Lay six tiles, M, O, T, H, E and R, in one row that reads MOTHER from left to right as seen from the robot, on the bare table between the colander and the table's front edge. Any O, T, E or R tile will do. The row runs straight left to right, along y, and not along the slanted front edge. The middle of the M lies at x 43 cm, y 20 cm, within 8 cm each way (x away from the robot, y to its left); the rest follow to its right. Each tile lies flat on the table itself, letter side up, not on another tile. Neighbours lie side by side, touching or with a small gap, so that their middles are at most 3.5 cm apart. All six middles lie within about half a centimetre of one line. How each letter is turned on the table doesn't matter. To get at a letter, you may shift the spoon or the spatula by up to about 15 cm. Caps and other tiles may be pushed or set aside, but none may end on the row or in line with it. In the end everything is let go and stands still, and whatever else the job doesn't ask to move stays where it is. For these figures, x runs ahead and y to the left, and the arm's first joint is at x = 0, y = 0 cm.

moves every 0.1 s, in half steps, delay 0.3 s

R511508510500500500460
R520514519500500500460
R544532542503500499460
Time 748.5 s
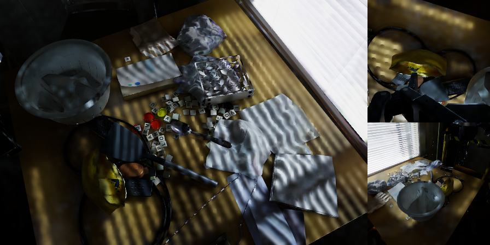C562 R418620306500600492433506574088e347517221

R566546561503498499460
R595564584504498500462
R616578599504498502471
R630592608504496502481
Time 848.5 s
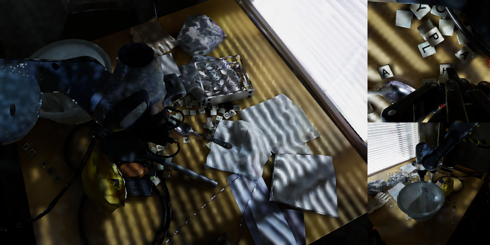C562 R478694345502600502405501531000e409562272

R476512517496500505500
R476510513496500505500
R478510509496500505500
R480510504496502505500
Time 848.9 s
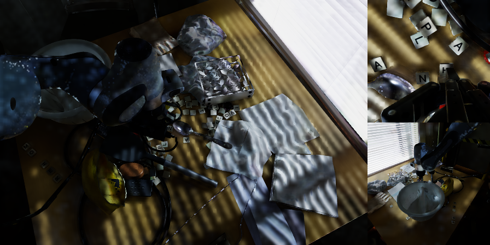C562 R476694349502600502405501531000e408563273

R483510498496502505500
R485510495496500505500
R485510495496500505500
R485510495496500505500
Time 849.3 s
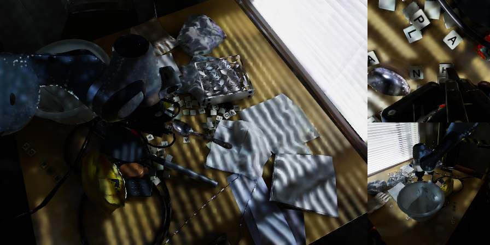C562 R475694351502600502405501531000e408563274

R485510495496500505500
R485510495496500505500
R485510495496500505500
R489494495496500505500
R492480494496500505500
R493468488496500505533
R496456480497500505533
R499466479498500504530
R499478475498500504521
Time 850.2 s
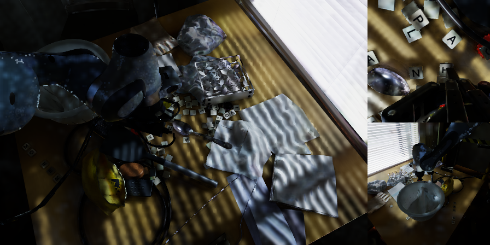C562 R475694351502600502405501531002e408563274

R497488479498498504512
R495494482
R493496483
R494498486
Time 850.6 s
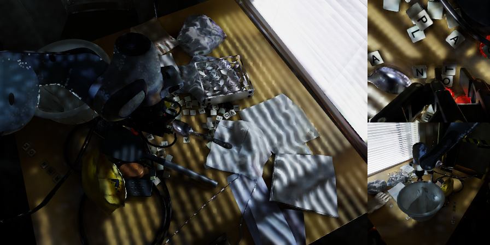C562 R476693350502600502405502532032e408563274

R495494488
R496492489
R498488490
R498486490
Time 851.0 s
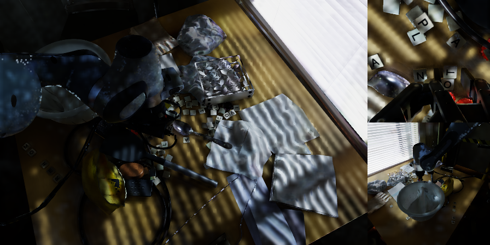C562 R476694349502600502405501532034e408564274

R498486490
R498486490
R498486490
R497486492
R494486495
R491488496
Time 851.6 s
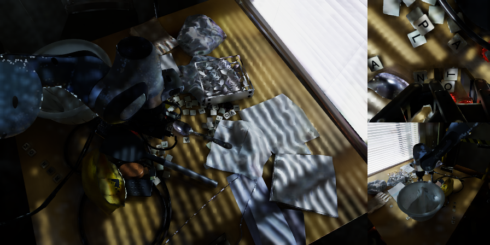C562 R476694349502600501405501531034e409564274

R490492497
R491496496
R494500495
R495502496
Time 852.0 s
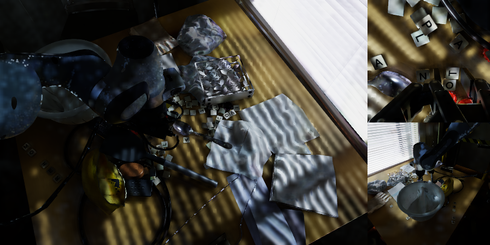C562 R477693348501600502405500530034e409563273

R497502496
hold
hold
hold
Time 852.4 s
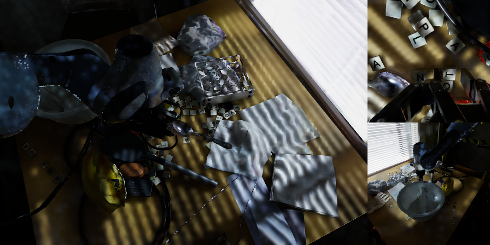C562 R475693348500600501405500530034e409562273

hold
R502504501501504498500
R502506501500508500500
R500510500500508500500
R500514500500508500500
R500514500500508500500
R499514502500508500500
R501512503500508500500
R503512504500506500500
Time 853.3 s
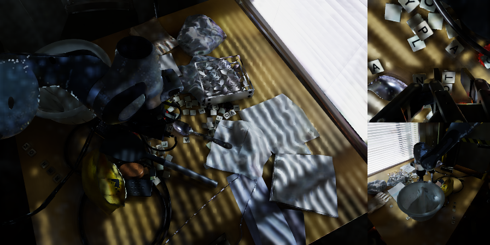C562 R475693347500600501405500531034e409562273

R504510506500506500500
R504510506500506500500
R504510506500506500500
R504510506500506500500
R504510506500506500500
R504510506
R505508507
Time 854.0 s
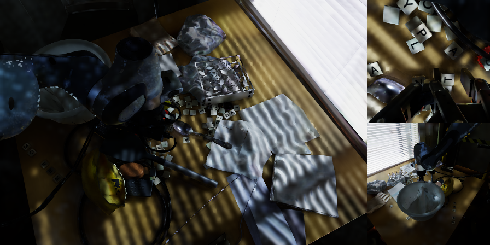C562 R475693347500600500405500531034e409562273

R505506507
R507502508
R505500507
R505500504
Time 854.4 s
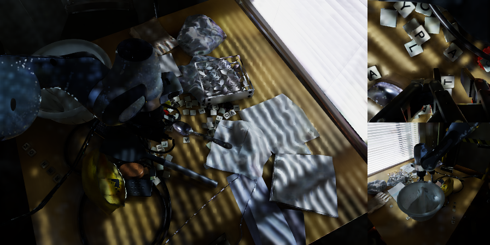C562 R474694346499600500406499533034e409563273

hold
hold
hold
hold
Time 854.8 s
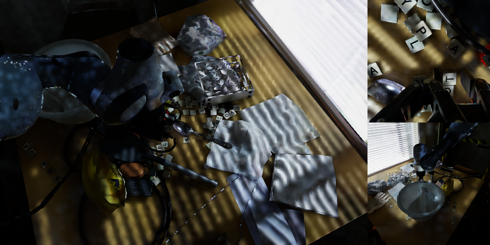C562 R475695348500600501406500533034e409564273

hold
R496500498500500500467
R496500498500500500467
R496500498500500500470
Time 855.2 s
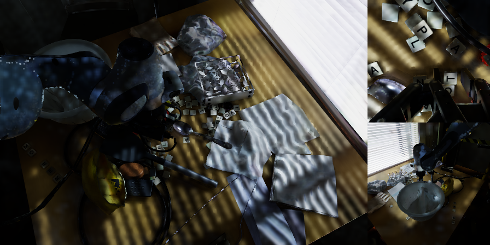C562 R476695348500600500406500533034e409564274

R495500497500500500480
R495500497500500500483
R495500497500500500483
R495500497500500500483
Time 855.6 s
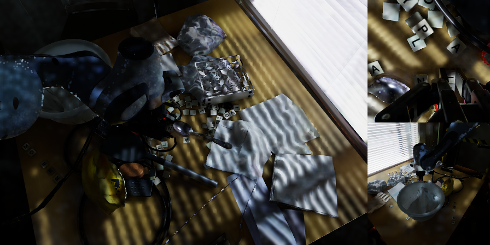C562 R476694348500600501406500533017e409564274

R495500497
R495500497
R495500497
R495500497
R495480496
R495462496
R495416482
R496372467
R479338425
R461322388498502504490
R428350351498506504490
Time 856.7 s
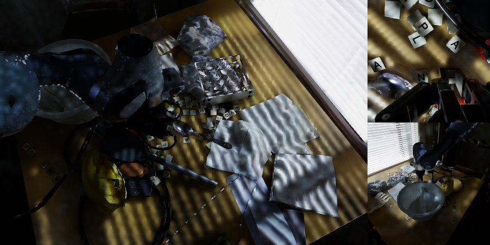C562 R476691348501600501406501534017e408561272

R399386333498506504490
R369426327500508504490
R352452334502510501490
R338470349503514499490
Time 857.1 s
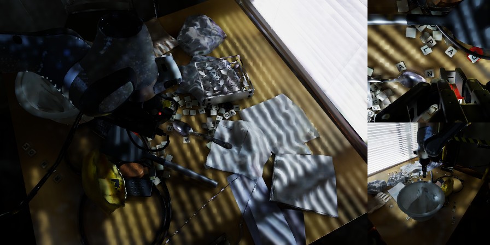C562 R473667333501600500408501539017e398542262

R329476363504518497490
R318484391502520496490
R311488414503522495490
R306502454503522495490
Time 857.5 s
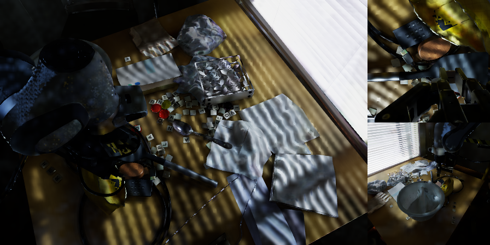C562 R453664312498600500412499547017e384528250

R305514485503520495490
R313528518502518492490
R322538540502516492490
R343546561503512495490
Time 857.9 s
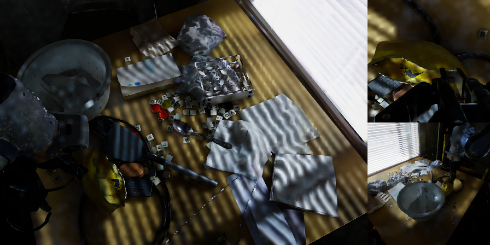C562 R425666304497600500418498557017e370521243

R361554575503506495490
R400570576
R430586575
R462590559
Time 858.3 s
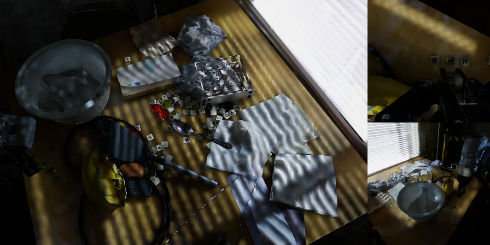C562 R398673311499600500423500564017e365520245

R486586551
R502572541
R507558535
R507542530
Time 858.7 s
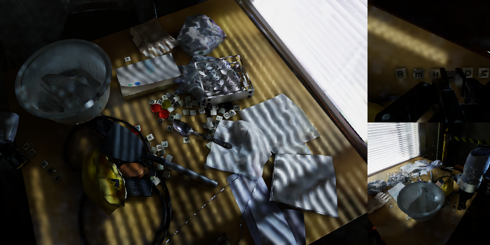C562 R388684318501600500424501565017e371525255

R505530527
R504516524
R503508521503494499490
R503502521503494499490
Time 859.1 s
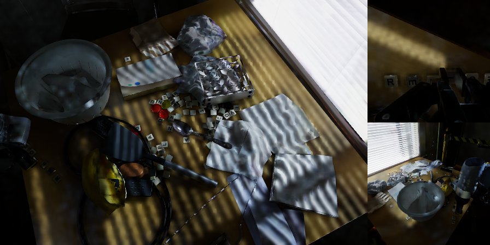C562 R388692319500600499424500565017e376529263

R504500520503494499490
R502498519503494499490
R502500519503494499490
R501500516
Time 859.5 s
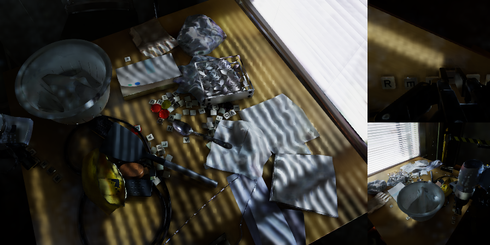C562 R388693320500600499424500566017e377531264

R499500511
R499502506
hold
hold
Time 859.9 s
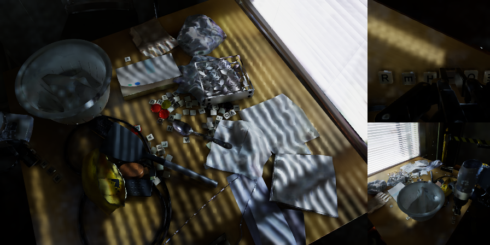C562 R389693322500600500423500564017e377531265

hold
hold
hold
hold
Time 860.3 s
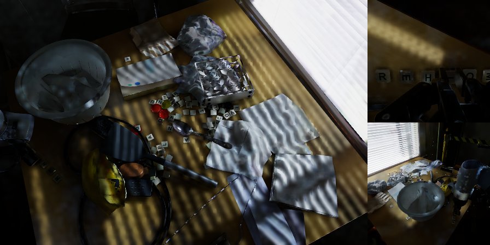C562 R389693322500600501423500563017e378531265

R500502500
R502506501
R503506499500500500514
R503506499500500500507
R504504500499500497507
R504502500
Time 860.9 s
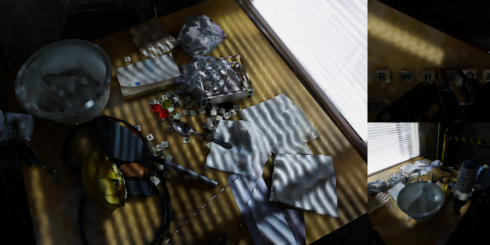C562 R388693322500600501423499563017e378531265

R506484501
R506466501
R512424503
R516384503
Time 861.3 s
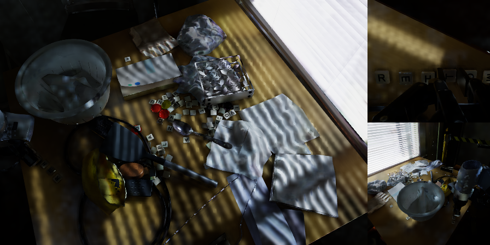C562 R389694322500600501423500564024e378531265

R530356503
R538344499
R536362495
R529384492
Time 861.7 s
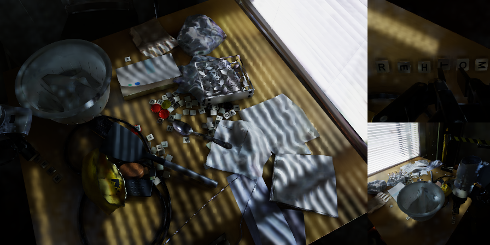C562 R390684326500600502424499565024e374527259

R518416491496496503500
R512438490498496504500
R503462490497496505500
R496476489497496505500
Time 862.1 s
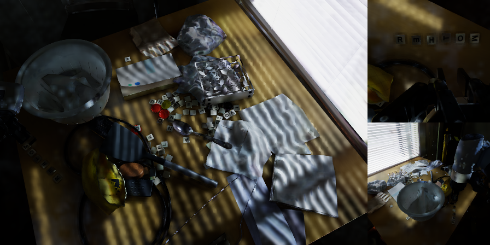C562 R397666328503600502424501565024e365521248

R493486488497496505500
R490488488497496505500
R490488488497496505500
R490488488497496505500
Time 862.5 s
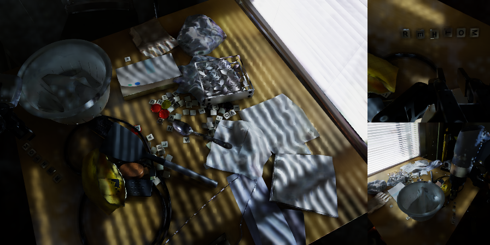C562 R398663328503600502424501565024e363520246

R493488492
R496490494
R497492496
R499498497
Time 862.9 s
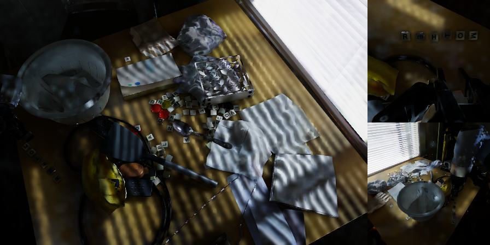C562 R397662327500600501424500565024e362520245

hold
hold
R499504497
R499504497
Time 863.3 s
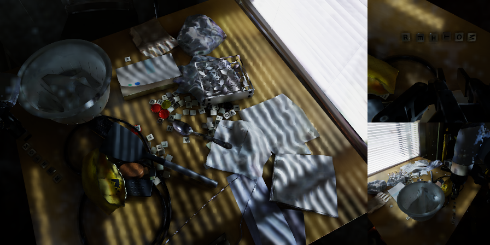C562 R397661327500600501423500564024e361519244

R499504497
hold
hold
hold
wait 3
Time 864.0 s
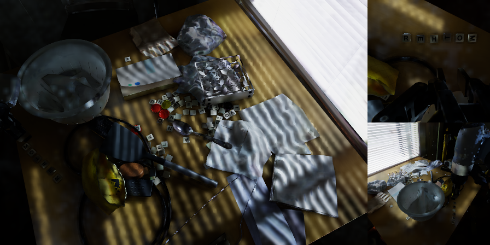C562 R397661326500600500423500564024e361519244

hold
hold
hold
hold
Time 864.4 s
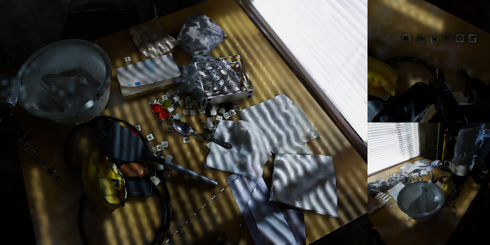C562 R397661326500600500423500564024e361519244

hold
hold
hold
hold
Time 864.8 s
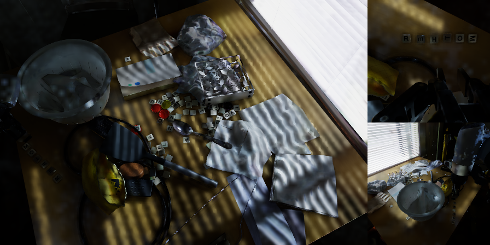C562 R397661326500600500423500564024e361519244

hold
hold
hold
hold
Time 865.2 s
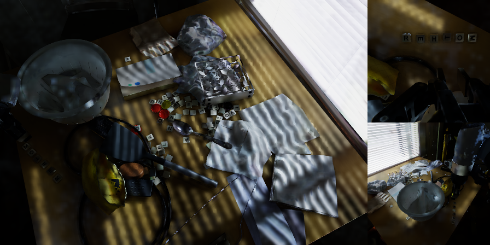C562 R397661326500600500423500564024e361519244

done
